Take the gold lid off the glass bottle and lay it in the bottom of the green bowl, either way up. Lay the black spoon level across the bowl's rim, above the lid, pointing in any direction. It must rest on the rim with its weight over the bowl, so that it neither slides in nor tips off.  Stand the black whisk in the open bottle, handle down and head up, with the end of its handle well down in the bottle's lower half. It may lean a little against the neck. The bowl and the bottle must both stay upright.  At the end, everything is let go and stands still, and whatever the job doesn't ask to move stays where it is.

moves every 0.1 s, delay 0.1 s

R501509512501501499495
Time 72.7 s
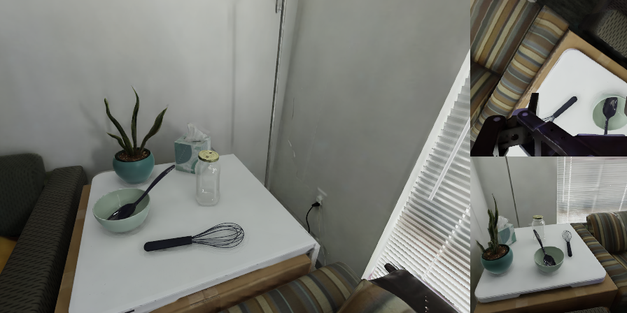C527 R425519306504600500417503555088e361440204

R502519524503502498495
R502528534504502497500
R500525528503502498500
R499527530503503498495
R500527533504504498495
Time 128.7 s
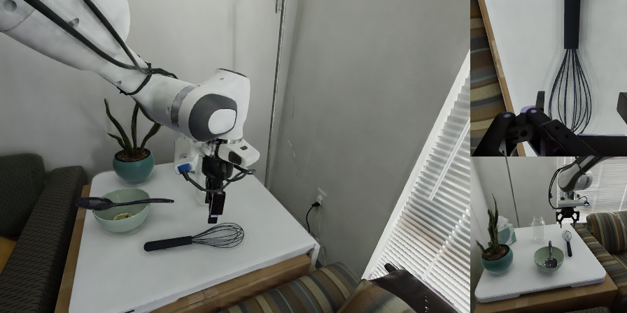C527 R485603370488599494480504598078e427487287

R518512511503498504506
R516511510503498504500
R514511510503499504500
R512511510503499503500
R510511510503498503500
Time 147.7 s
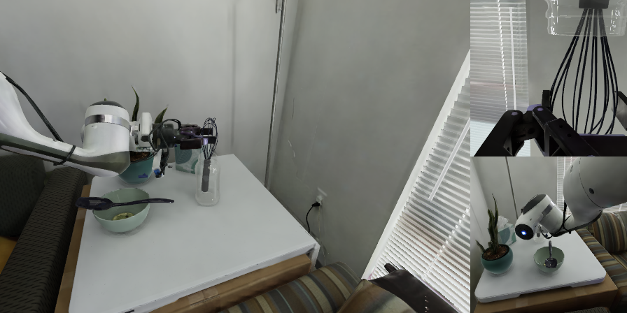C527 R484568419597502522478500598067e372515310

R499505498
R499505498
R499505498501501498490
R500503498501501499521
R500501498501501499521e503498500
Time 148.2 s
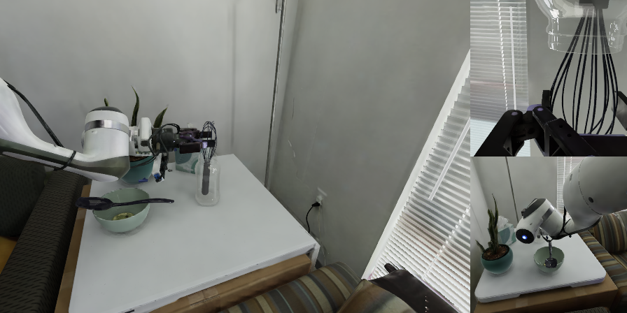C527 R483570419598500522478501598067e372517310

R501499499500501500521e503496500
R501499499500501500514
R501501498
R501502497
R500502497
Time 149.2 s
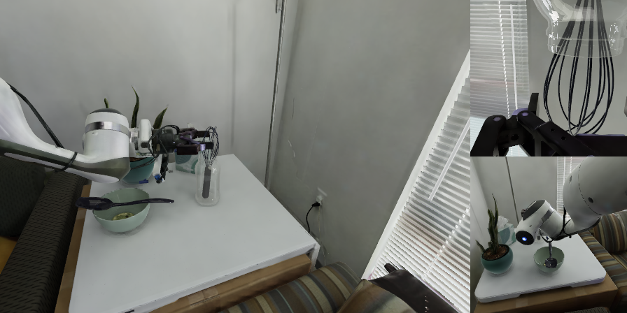C527 R484570419598499522478500598088e373518310

hold
R500501498
R500502498
R500501498
R500501498
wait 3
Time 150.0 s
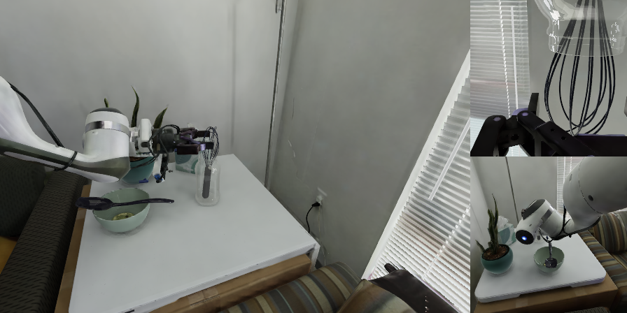C527 R484570419598499521479500598088e373517310

hold
hold
R490488498
R482476496
R475459495
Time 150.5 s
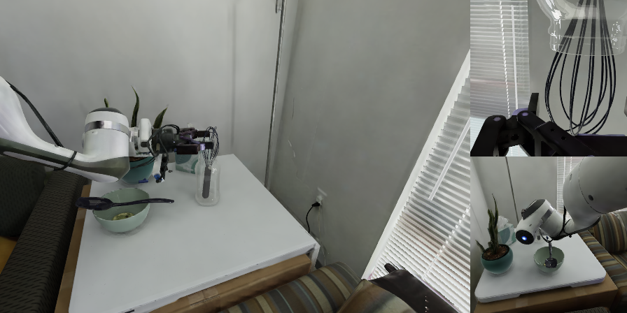C527 R483570419598499521479501598088e372516310

R472446493
R474433491
R478426488
R488446488
R496469490
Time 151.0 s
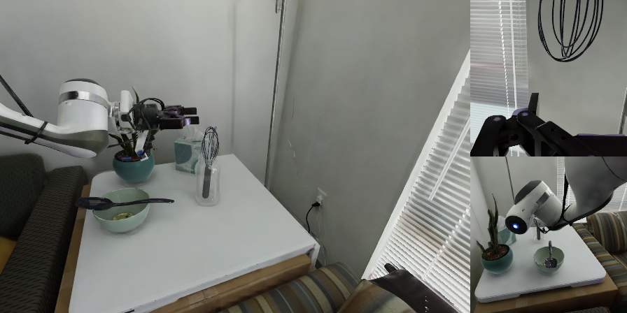C527 R473549419598497522478501598088e362503308

R502489492
R504499495
R504500499
R502498501
R501496503
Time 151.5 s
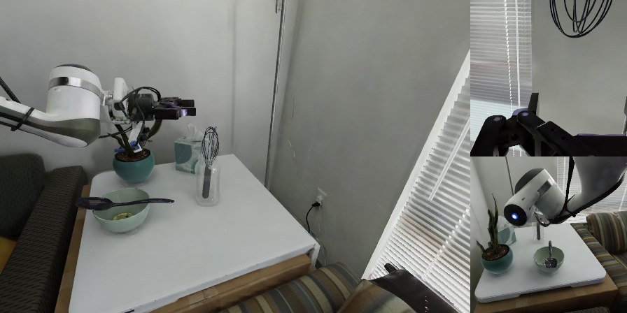C527 R472545416598500520480502598088e360497306

R501495503
R501496502
R500497501
hold
hold
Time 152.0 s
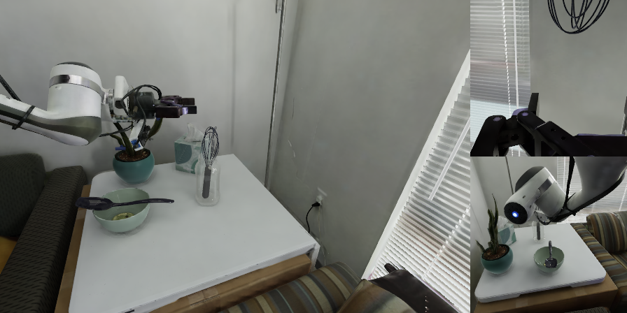C527 R473544417598500521479501598088e360497306

hold
hold
hold
hold
hold
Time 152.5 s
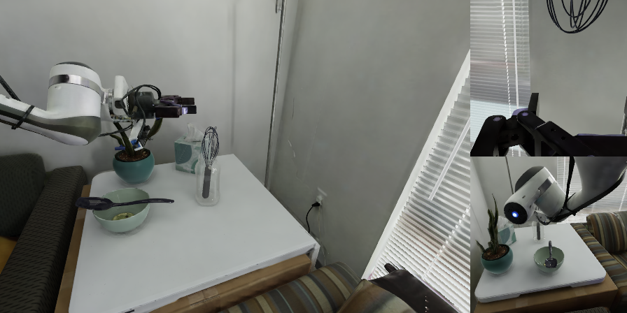C527 R472544417598499521479501598088e359497306

hold
hold
hold
hold
hold
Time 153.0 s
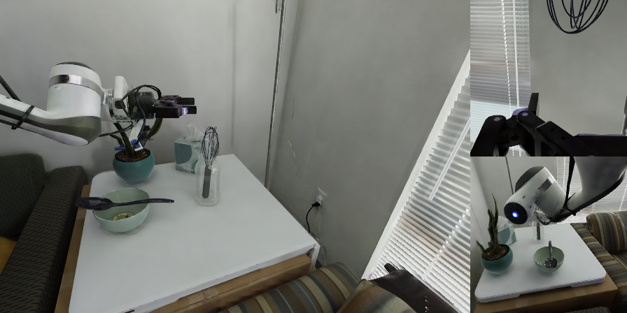C527 R472544416598499521479501598088e359497306

hold
hold
hold
hold
hold
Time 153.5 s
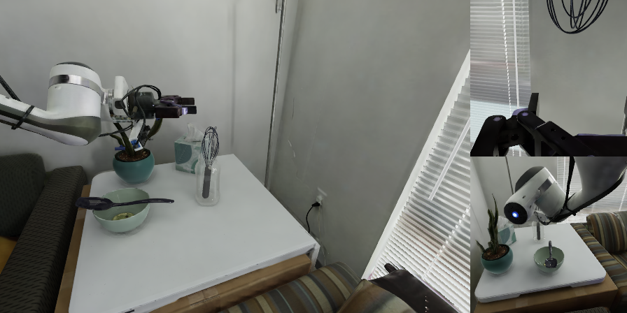C527 R472544416598499521479501598088e359497306

done
